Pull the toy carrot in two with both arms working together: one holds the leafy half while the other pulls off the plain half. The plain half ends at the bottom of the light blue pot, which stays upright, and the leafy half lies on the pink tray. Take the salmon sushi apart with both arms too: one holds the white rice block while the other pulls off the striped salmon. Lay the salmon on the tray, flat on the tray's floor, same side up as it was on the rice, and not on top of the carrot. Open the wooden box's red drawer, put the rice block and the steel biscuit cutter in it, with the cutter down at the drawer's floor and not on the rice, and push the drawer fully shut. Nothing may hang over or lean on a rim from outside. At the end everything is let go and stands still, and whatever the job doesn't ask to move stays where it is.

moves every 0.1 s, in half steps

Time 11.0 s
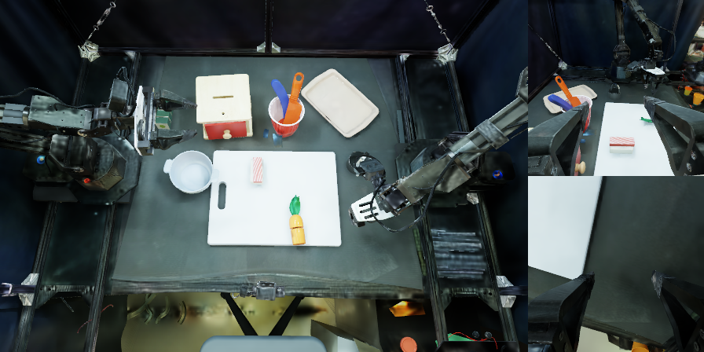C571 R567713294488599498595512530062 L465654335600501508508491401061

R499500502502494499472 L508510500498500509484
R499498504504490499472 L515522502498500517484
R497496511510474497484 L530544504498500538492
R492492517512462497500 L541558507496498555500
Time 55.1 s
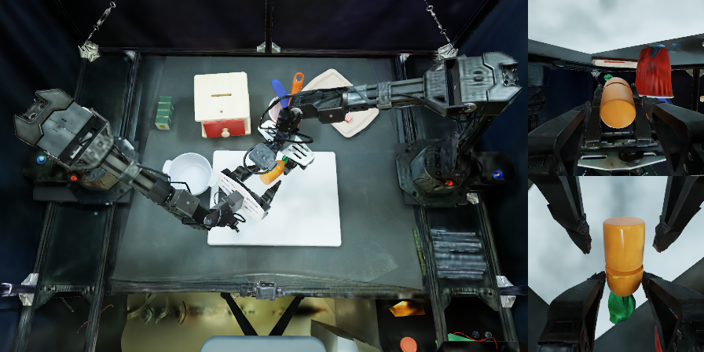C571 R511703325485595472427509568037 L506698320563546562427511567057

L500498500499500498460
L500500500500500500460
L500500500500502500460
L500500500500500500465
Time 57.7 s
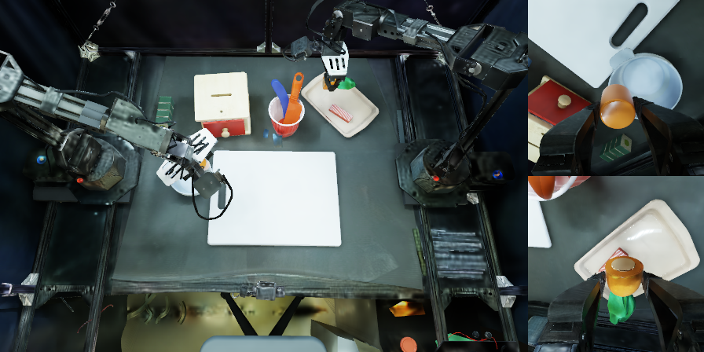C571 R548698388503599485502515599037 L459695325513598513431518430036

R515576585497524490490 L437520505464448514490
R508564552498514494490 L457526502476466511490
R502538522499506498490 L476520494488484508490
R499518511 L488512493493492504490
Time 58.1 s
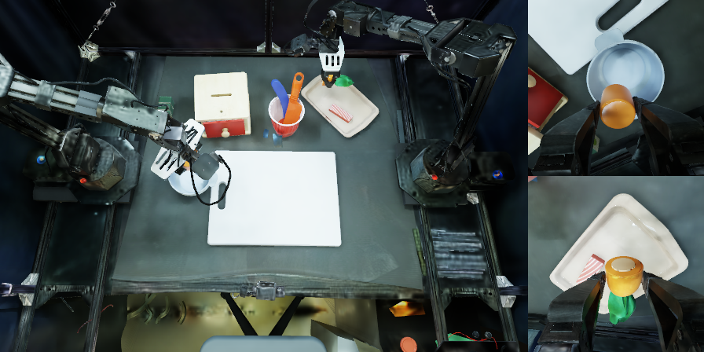C571 R549707396505599483510516598037 L453697326506600503445506417036

R500508506 L494508493
R502504506 L496508495
R501504504 L497508497
R501502504 L497508497
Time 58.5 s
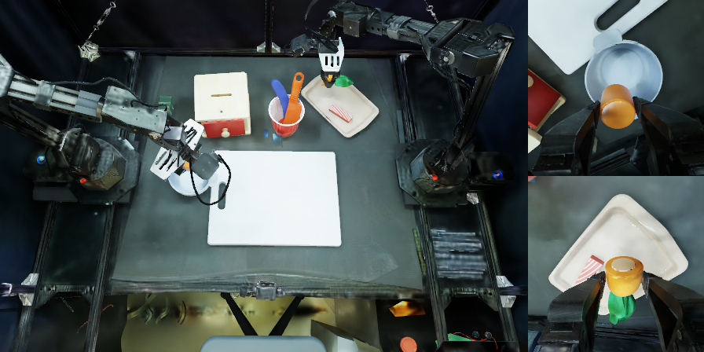C571 R549708397505598483511516598037 L452698326506600502445505416036

R501502504 L497506497
L499504498
hold
hold
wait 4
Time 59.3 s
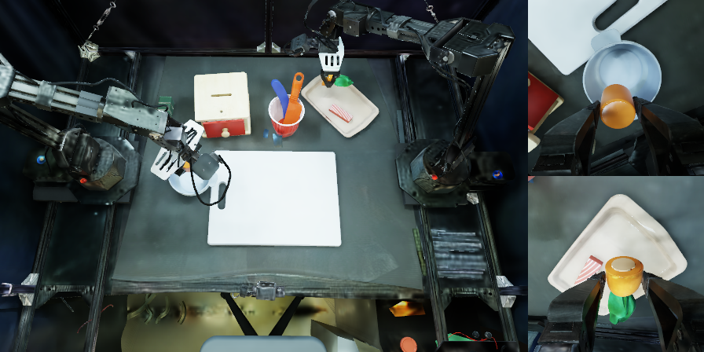C571 R549708397505599483511516598037 L452698325506600501446504416036

hold
R502512499 L493514491
R503522497 L488524487
R505542495 L490544486
R509560489 L495558489
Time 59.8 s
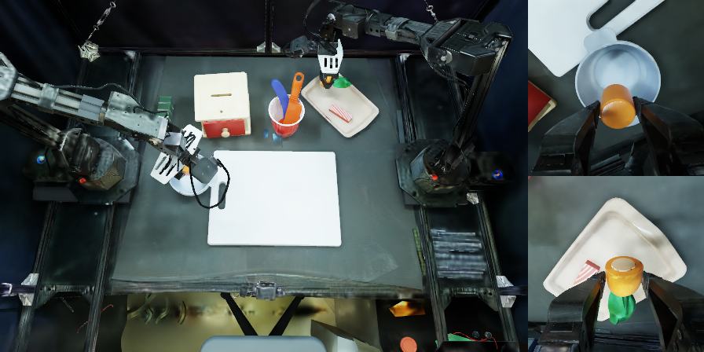C571 R549712398504599485511515598037 L451704324505600501447504415036

R509560489 L498566492
R508552492 L498568494
R508538492 L501558496
R506528492 L499550496
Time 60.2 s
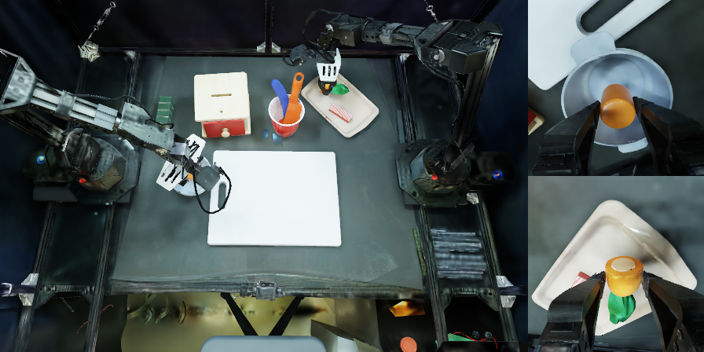C571 R549719397504599485512515598037 L451715324505600501447504415036

R508518490 L501532496
R506512490 L499522498
R506510490 L499510496
R506508490 L499506496
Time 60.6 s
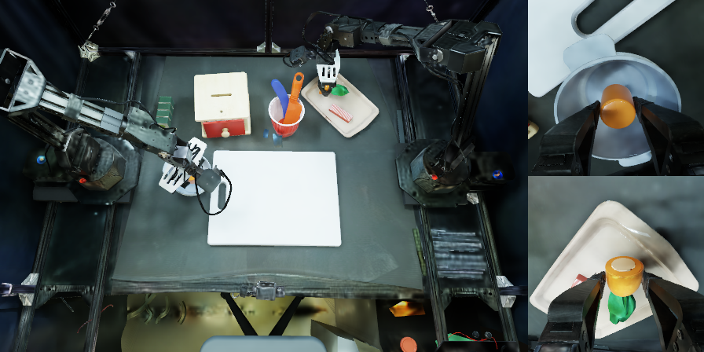C571 R549720397504599485512515598037 L451719324506600501447504415036

R508508490 L499502496
R508508492 L499500496
R504504493 L499500496
R501502496 L499500496
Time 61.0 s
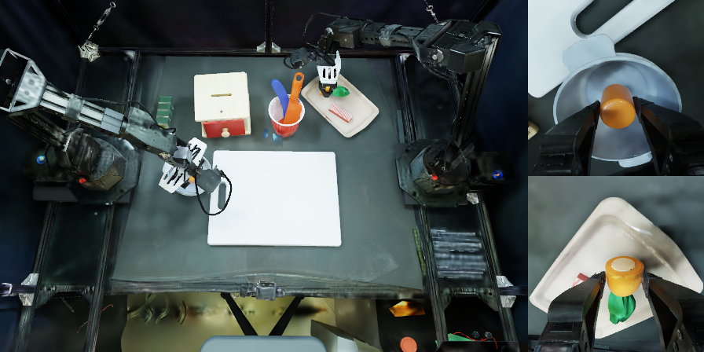C571 R550721397504599484512516598037 L451719324506600501447504416036

hold
hold
hold
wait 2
R500500500500500500517 L500498500500500500514
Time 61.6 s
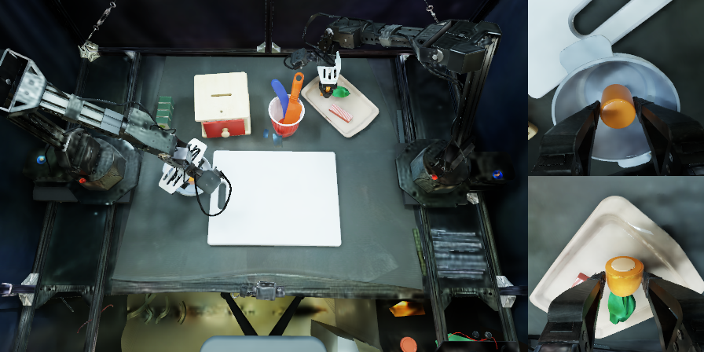C571 R550721396505599484512516598037 L450719323505600501446504416036

R500498500502500499517 L500498500500500500511
R500498500502500499514 L502498499500500500509
hold
hold
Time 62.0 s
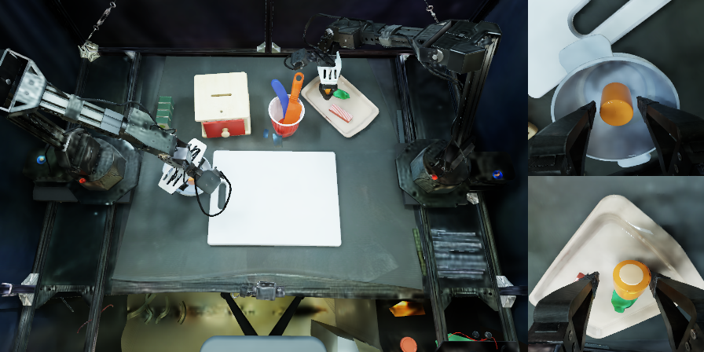C571 R551721396505599484511516598052 L450719323505600501446504416046

hold
hold
R498492501 L502490499
R499486502 L502480499
R497466503 L504452501
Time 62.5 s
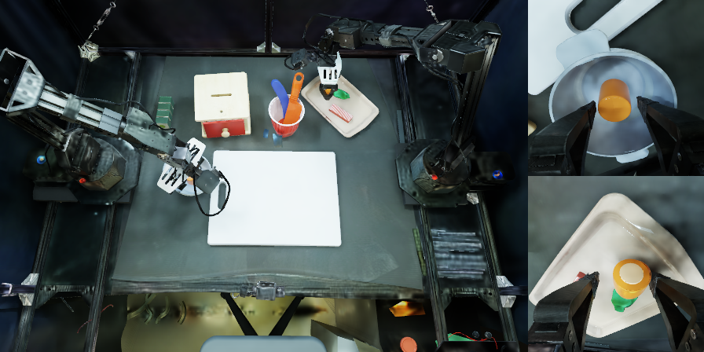C571 R551721396506598483512516598052 L449717323504600501446503416046

R497448505 L508430500
R494428510 L508416500
R493420512 L508412500
R531420516501500502510 L475416501
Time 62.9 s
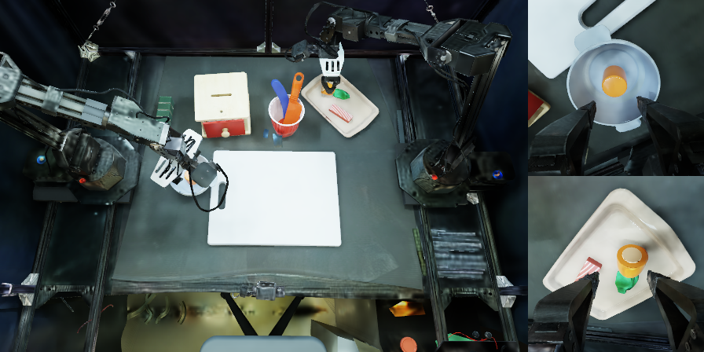C571 R551711396506598483511516598054 L449704324504600502446503416046

R572422520500500500510 L441420504
R594426524501502502506 L419426508499502498515
R597434521503504503500 L407436509500500500515
R572454513 L425456506500500500508
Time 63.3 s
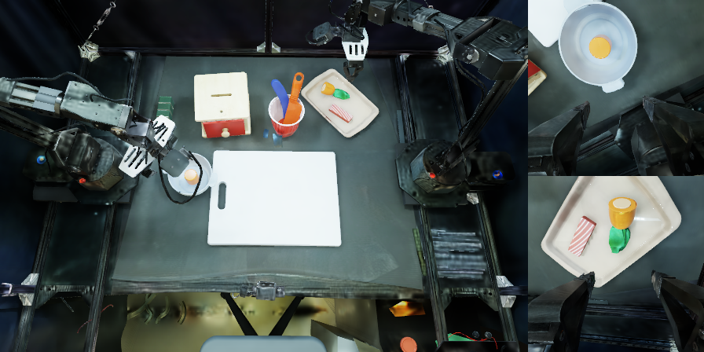C571 R565699400505599484512516598061 L436691325506600501446505416060

R550468507 L445472505
R525484501 L469490502
R513492501 L486500502
R507498502 L496504501
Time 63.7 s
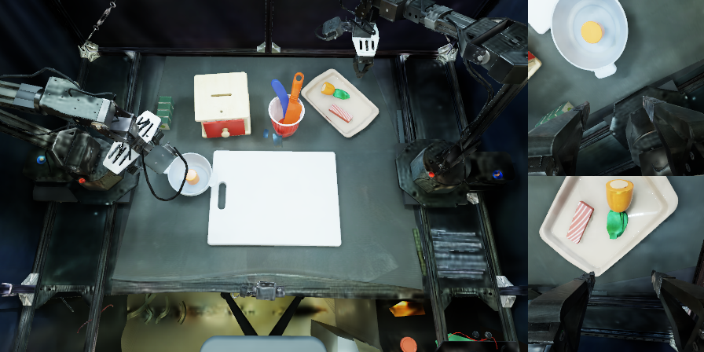C571 R569696400504599484512515598061 L431688325507600501446505416060

R505498503 L498504501
R505498503 L498504501
R505498503 L498504501
R504498501 L498504501
R502498501
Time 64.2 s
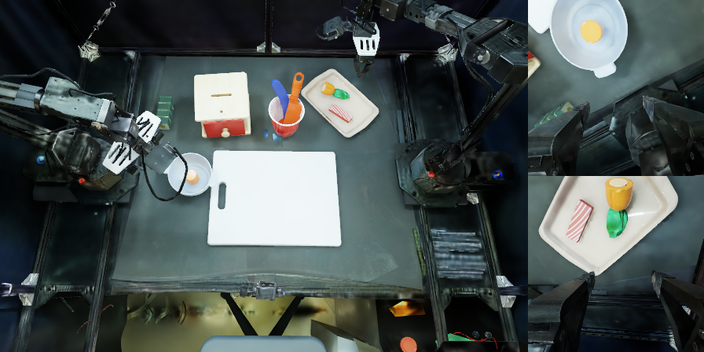C571 R569696400504599484512516598061 L430688325506600501446505416060

hold
hold
hold
hold
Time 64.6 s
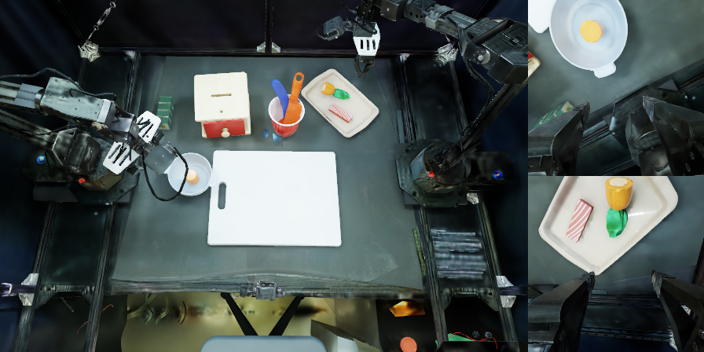C571 R570696400504599484512516598061 L430688325506600501446504416060

hold
hold
hold
hold
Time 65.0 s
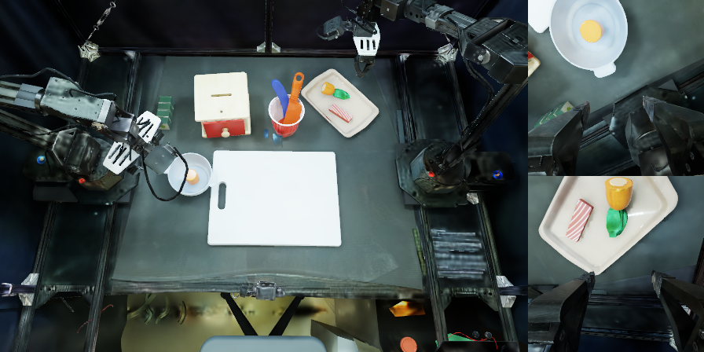C571 R570696400504599484512516598061 L430688325506600501446504416060

hold
hold
hold
hold
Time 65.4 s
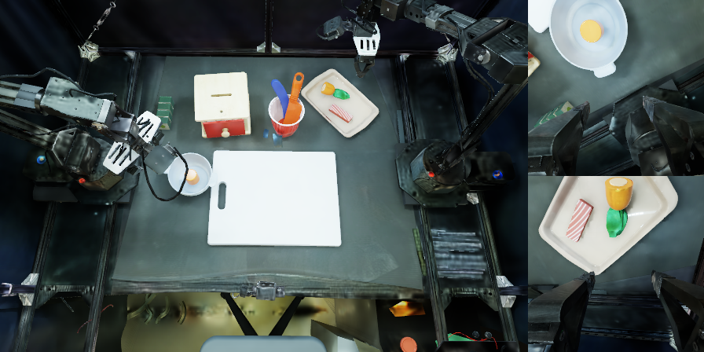C571 R570696400504599484512516598061 L430688325506600501446504416060

done
